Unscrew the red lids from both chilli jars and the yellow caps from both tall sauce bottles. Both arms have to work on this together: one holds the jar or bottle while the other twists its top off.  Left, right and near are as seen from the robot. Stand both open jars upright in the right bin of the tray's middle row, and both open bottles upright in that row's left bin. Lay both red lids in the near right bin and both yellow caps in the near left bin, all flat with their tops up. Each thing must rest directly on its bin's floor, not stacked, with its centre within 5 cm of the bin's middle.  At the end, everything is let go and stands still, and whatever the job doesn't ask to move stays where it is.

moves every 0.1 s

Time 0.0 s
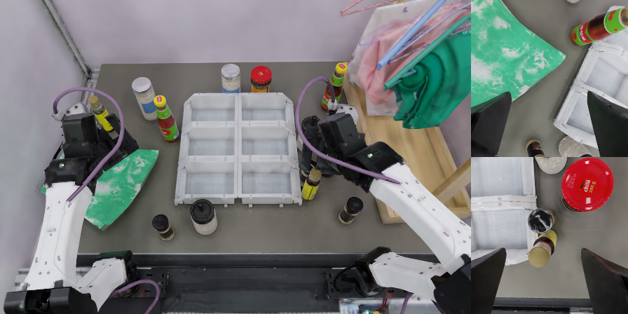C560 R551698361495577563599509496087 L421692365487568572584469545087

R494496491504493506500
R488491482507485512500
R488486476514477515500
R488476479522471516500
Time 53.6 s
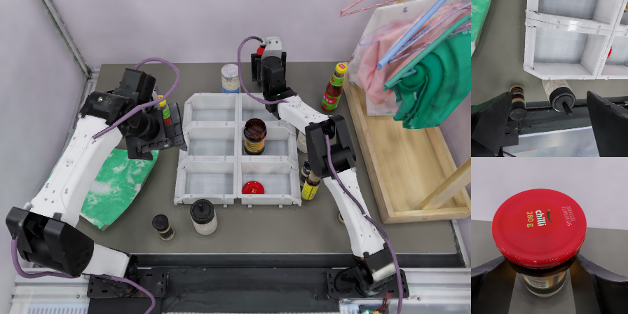C560 R520723469494521598600497506057 L455688362518592535596476513086

R500433501506499502490
R500433501507500503490
R500433502509500503490
R500433502509500503490
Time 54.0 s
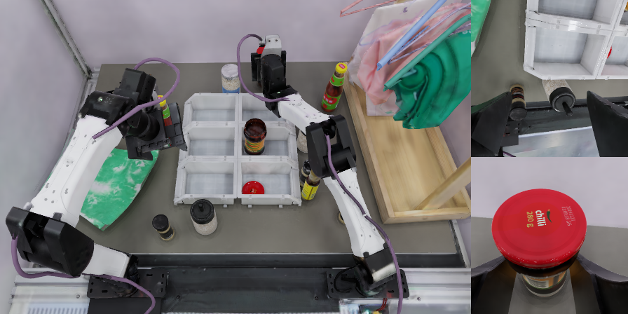C560 R520722469495524597600496507057 L455688362518592535596476513086

R500433502510500503490
R500433502510500504490
R499422497512498503490
R497410493515496503490
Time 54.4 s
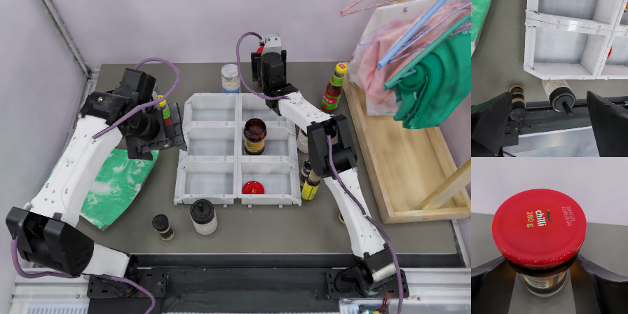C560 R520721468494528596600494507057 L455688362518592535596476513086

R496399484518494503490
R496393476519492502490
R494390466520490500490
R492389460520488499490
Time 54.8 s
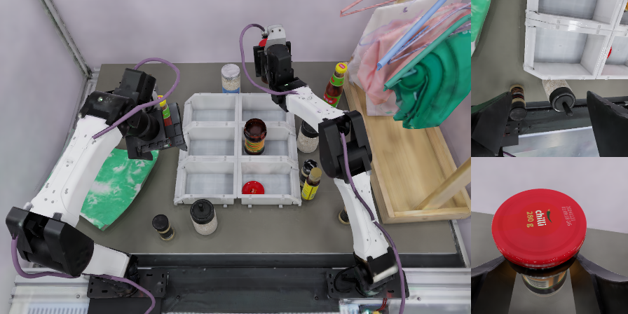C560 R521706459489526596599492514057 L455688362518592535596476513086

R488392454521487498490
R486396450520486498490
R480405446520487498490
R476415444520487498490
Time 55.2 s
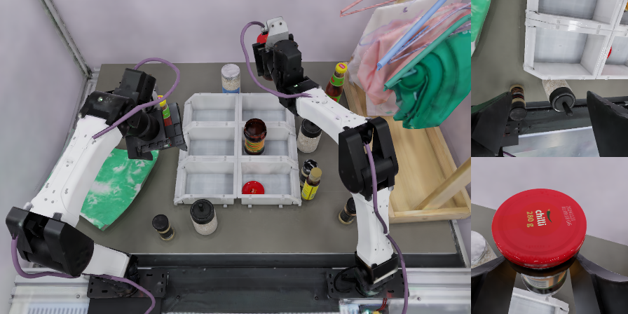C560 R519686444479521595596485524057 L455688362518592535596476513086

R469429442519488498490
R463441440518488498490
R459450440517488498490
R459454440516489498490
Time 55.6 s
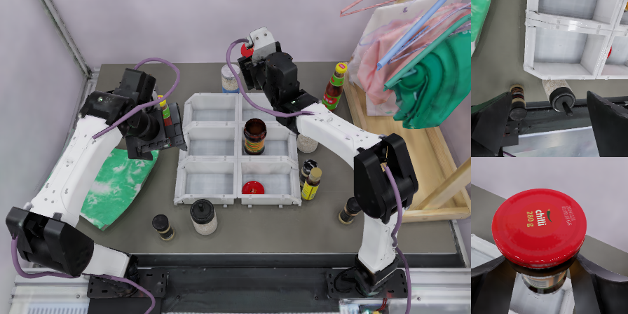C560 R507677424466519592590478537057 L455688362518592535596476513086

R461453441517490498490
R464450442518492499490
R466454443519493501490
R466459443519493504490
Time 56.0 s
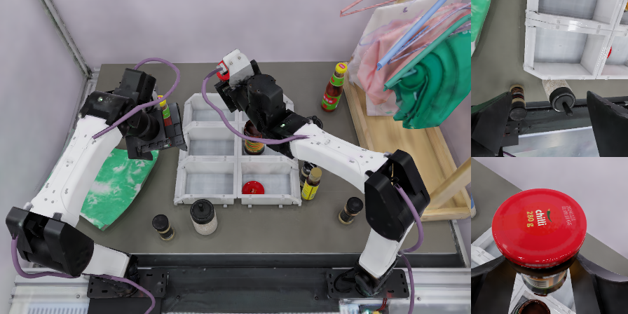C560 R493672404454516588582470548057 L455688362518592535596476513086

R468478447519494506490
R470495451517495507490
R477515459515496507490
R482527466513497507490
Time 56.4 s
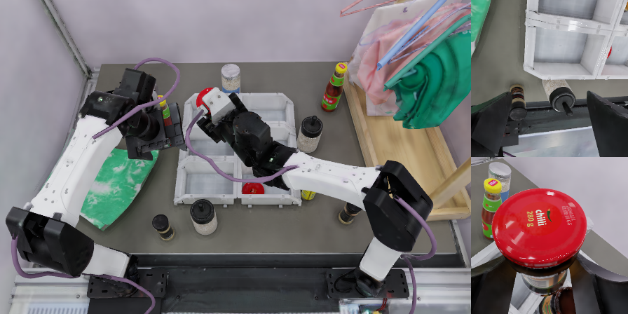C560 R483680386445512583575465555057 L455688362518592535596476513086

R488528474512499507490
R489528480511500506490
R490522486509500505490 L498492494496500501500
R493518488507499504490 L497485489492501501500
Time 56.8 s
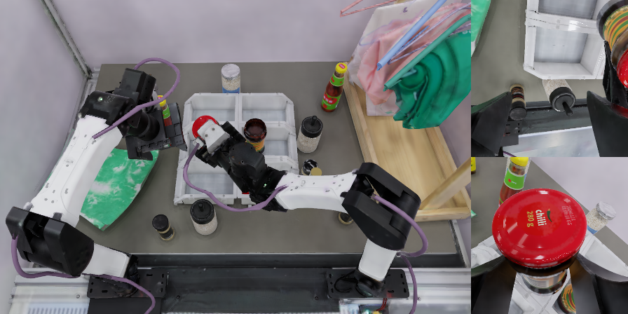C560 R480694378442513581572461558057 L455687362517592535596477513086

R496504494507500505490 L497468492492500501500
R499493499507501506490 L497456495492500500500
R499488502507502507490 L506458501493499498500
R500489502507502507490 L515466504493498496500
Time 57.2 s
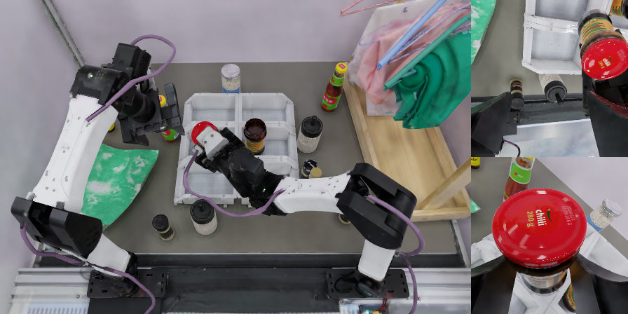C560 R479696376442512580572461558057 L455674366517592535596476515086

R500490502507502506490 L533482503492499495500
R499490502506502506490 L548491503492498495500
R499491501506501506490 L554495500494501495500
R499492501505501505490 L550496499497502496500
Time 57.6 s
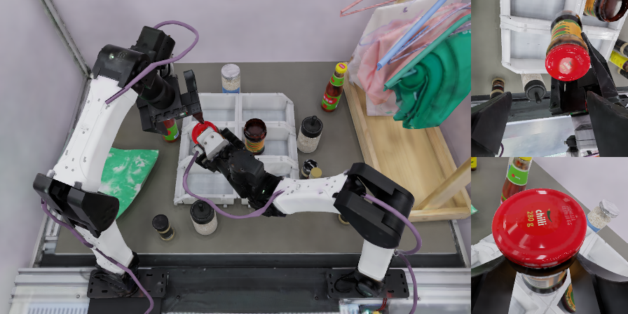C560 R479696377443510581572460556057 L468671370522593531595473514086

R499490501504500505490 L530501497498501498500
R498487501503500505490 L515505495
R498486501503500506490 L506505496
R499489501502500504490 L503504497
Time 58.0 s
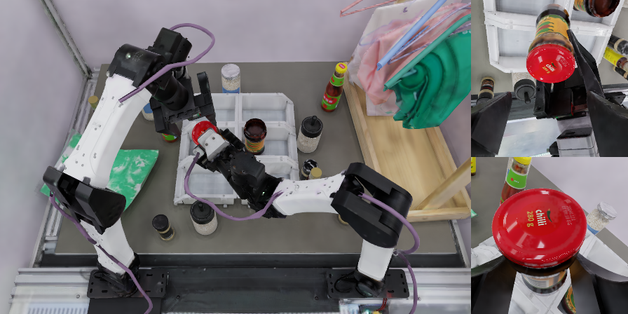C560 R479694377443506582574461555057 L474673369523593528595472515086

R499493501501500503490 L503499498
R499497500 L503497499
L503497498
L502497498
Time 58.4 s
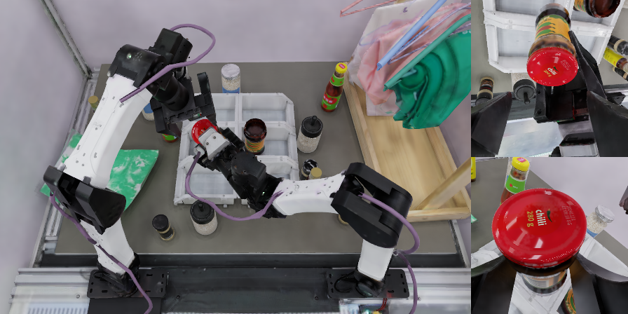C560 R479693377443504582575461554057 L474673370523593529595472515086

L502497498
L501497498
L500498498
L499498498
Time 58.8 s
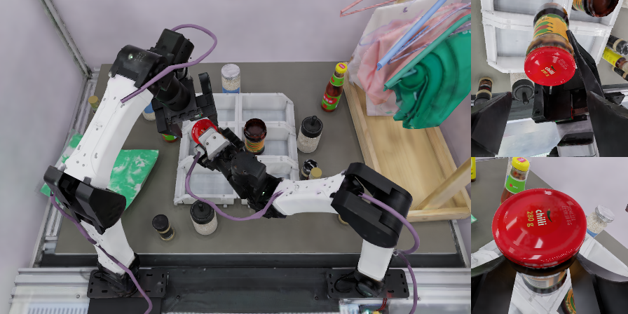C560 R479693377443504582575461554057 L475673369523593529595472515086

L499498499
L499497499
L499497500
hold
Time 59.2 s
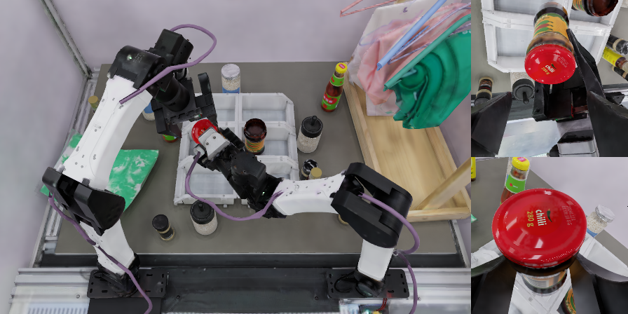C560 R479694377443505582575461554057 L474672369523593529595472515086

hold
hold
R500498500
R500497500
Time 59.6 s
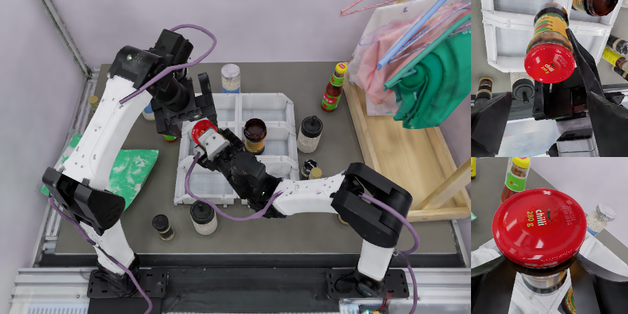C560 R479694377443506582574461555057 L474672369523593529595472515086

R500497500
R500497500
R500497500 L504506508504508501500
R500497500 L508513516508516502500
R500497500 L510521517508517502500
R500497500 L510529515505515502500
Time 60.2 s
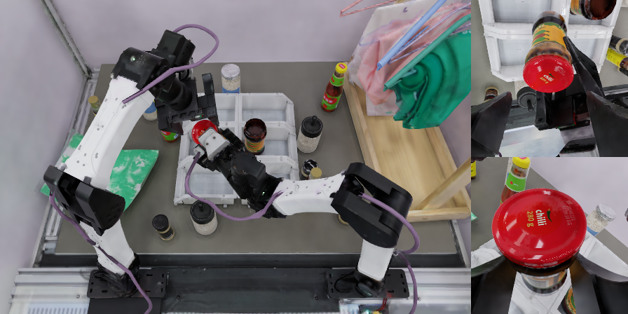C560 R479694377443506582574461555057 L475676372524592531596473505086

R500497500 L508528508502510502500
R500497500 L507524502500506501500
R500497500 L506515500500504500500
R500497500 L505508499500503500500
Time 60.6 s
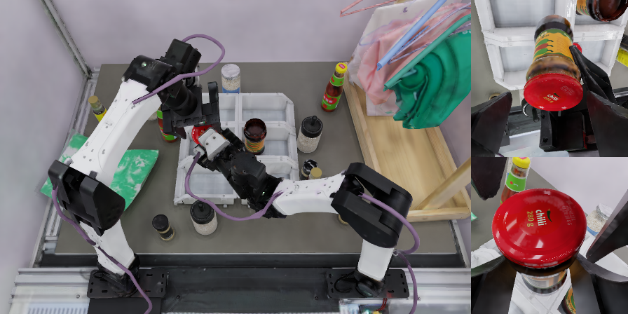C560 R479694377443506582574461555057 L476682373523593529597475501086

R500497500 L504503500501503499500
R500497500 L504502499
R500498500 L504502498
R500498500 L503502498
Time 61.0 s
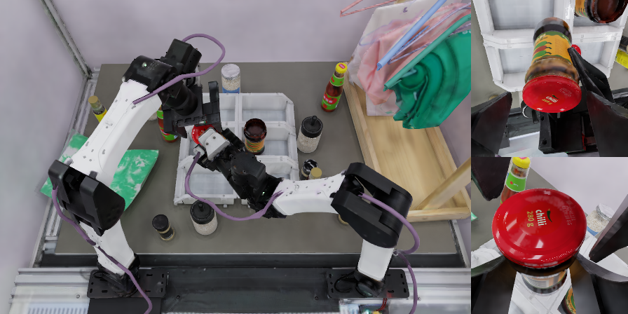C560 R479694377443506582574461555057 L476682374524592530597475501086

R500498500 L503503497500503500460
R500498500 L502502498499502500460
R500498500 L502502498499501500460
R501498501 L499502499499500501460
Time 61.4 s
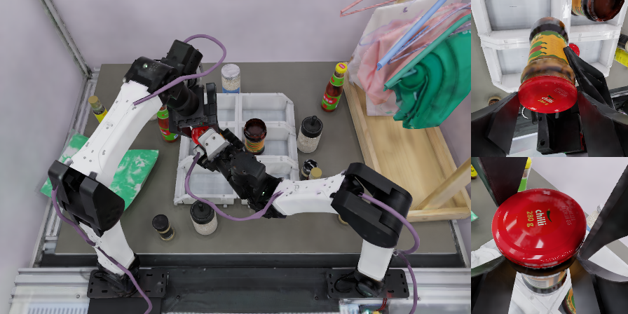C560 R479694377442506582574461555057 L477682373525592530597474499066

R500498501 L499502499499500501460
R500498501 L499502499499500501460
R500498501 L498502499497494499490
R500498501 L498502499495487496490
R500498501 L497502498492477493490
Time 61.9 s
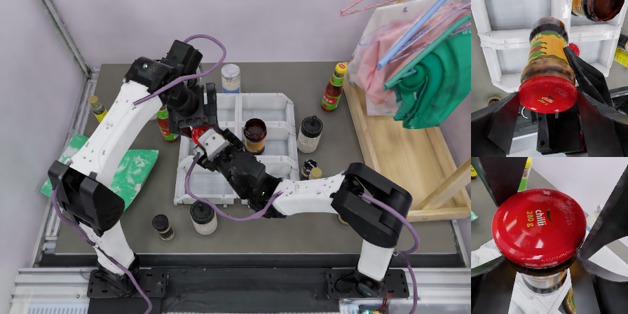C560 R479694377442506581574461555057 L477683373525592530596473501066

R500498501 L496502498489466489490
R501497501 L497501497486456485490
R501496501 L498500497484449482490
R502496502 L498499497482444480490
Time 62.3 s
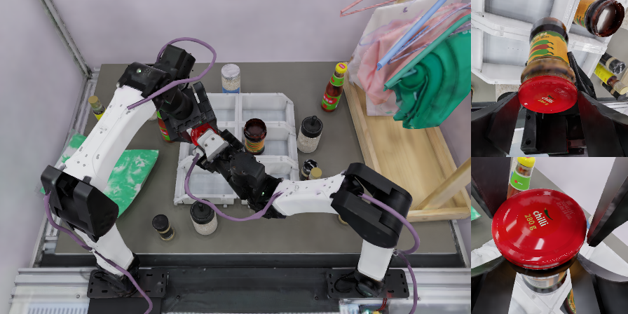C560 R478695376441507581573461556057 L476683372525592531587465535066

R502496503 L499499497481441479490
R503496503 L500499497481441479490
R502496503 L500499497481442479490
R502497503 L500499497482446480490
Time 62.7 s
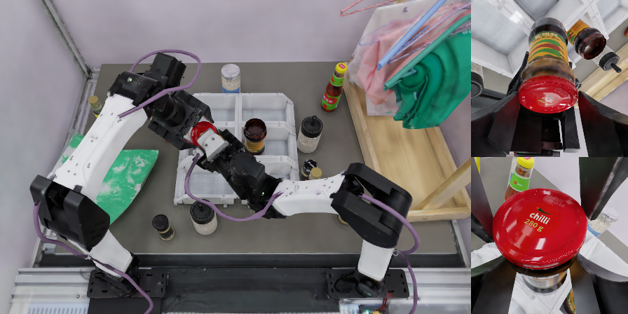C560 R478694376442506581573461556057 L475683372524592532551460576066

R502497502 L500499497483449481490
R502498502 L500499498485457484490
R501499502 L499500498486463486490
L496495493488474491490
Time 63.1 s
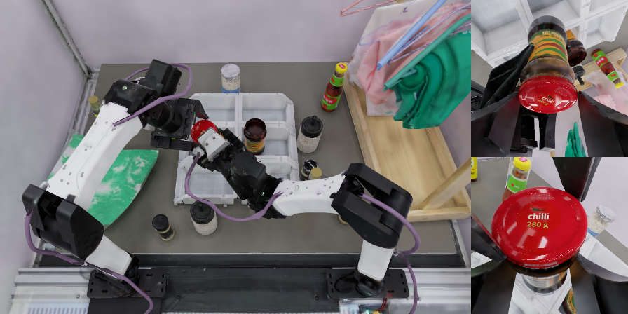C560 R479693377443505582575462555057 L476682371526591532513464592066

L492490488490483496490
L492484490493490498490
R499502499 L492479492496493499490
R499502499 L493483494497495499490
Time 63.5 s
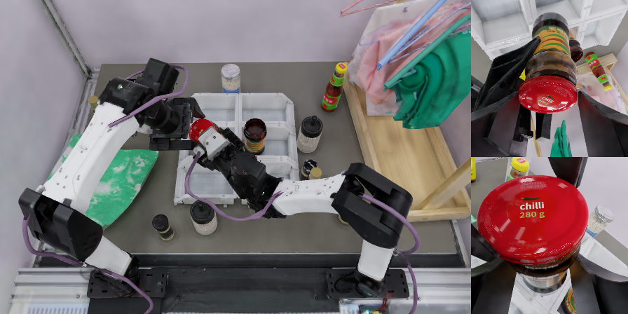C560 R479693377443504582575462554057 L475679369526592531504467594066

R498503498 L495489497498495499490
R498503498 L495494498498496499490
R498503498 L496495499498496499490
R498503498 L496494500499496499490
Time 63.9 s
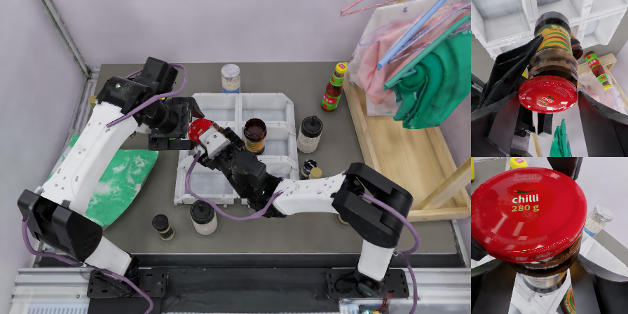C560 R479693377444504582575462554057 L475678369525592530504468595066

R498503498 L497494500499496499490
R498503498 L498494500499497499490
R498503498 L498495500
R499503498 L499497500
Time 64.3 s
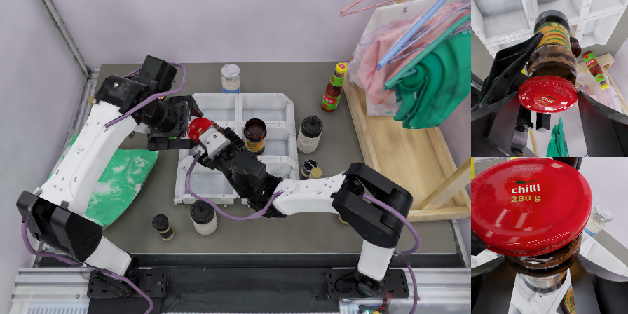C560 R479693377444504582575462554057 L474677368525592530502468595066

R499503499
R499503499
R499503499
R499503499
R499503499
R499503499
R500503499
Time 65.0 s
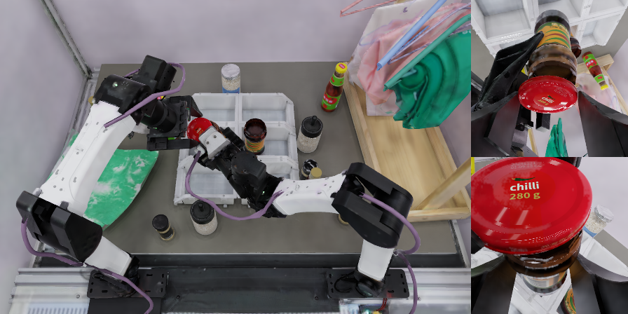C560 R479693377443504582575462554057 L474676368525592530501469595066

R500502499
R500502499
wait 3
R512500493500503501490
R525498486500507502490
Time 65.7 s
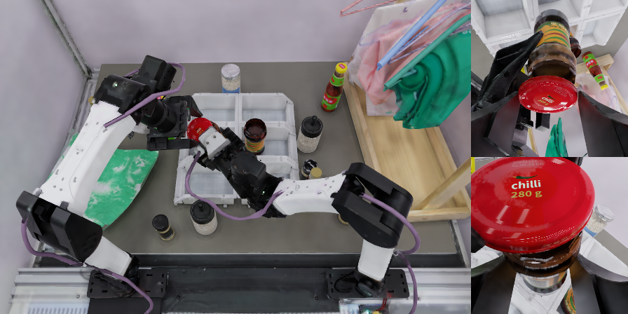C560 R480693377443505582575462554057 L474676368525592530501469595066

R545496474497518505490
R563495465494529507490
R570490462493537510490 L506505503504507504490
R573489462492542511490 L511510505508514508490
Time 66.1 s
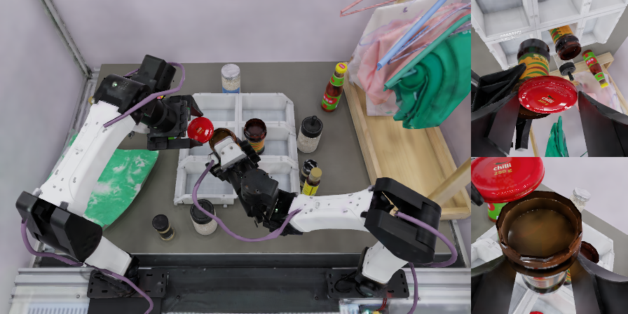C560 R492686366460503592587470539057 L475676368526592530502468595066

R573489467492540510490 L522520505512525514490
R574492470492537508490 L532529505514533519490
R579502479491534503490 L540538503514539522490
R582510486490531498490 L542543503514540524490
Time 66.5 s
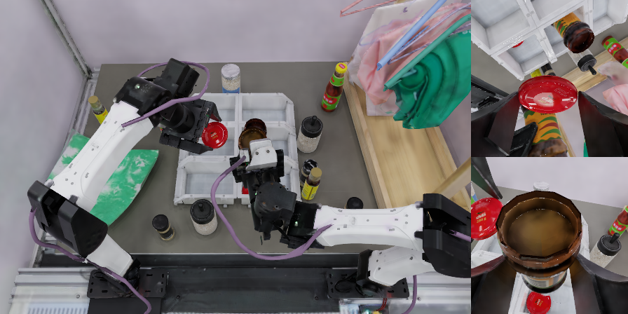C560 R510673357488502599599492512057 L484681368524591533535460585066

R581514490490528495490 L542544503515541524490
R579516491490526493490 L543543502516541524490
R575511494491523493490 L544543502516541524490
R572504497492522494490 L545541502517541523490
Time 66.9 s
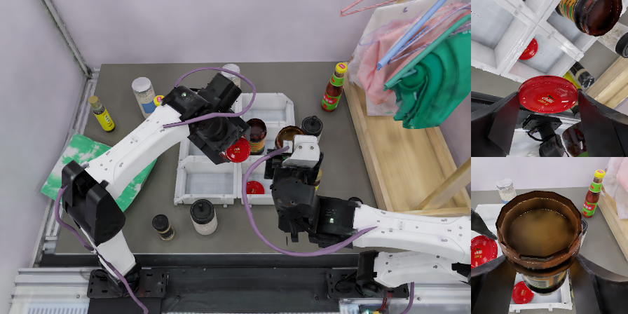C560 R529669355505509599600503494057 L498693365519593533572464559066

R572502498494518494490 L545537503518541523490
R573502498495515494490 L545533504519542522490
R571510497497511490490 L544529505519541521490
R565517497497507487490 L543529504518540521490
